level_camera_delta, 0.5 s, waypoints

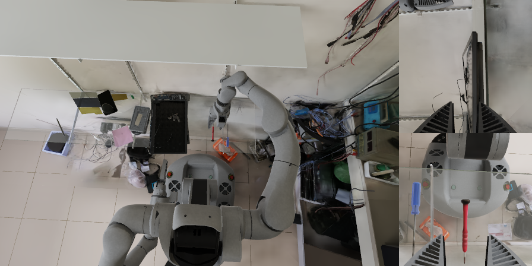R 86 1190 443, -11 98 -18, -99 -11 4, 54. L -191 1229 245, 11 0 99, -4 100 0, 30. Camera 1269, 0 95 32, 100 0 0

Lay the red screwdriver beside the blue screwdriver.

R520469497501501500506 L500500500500500500502
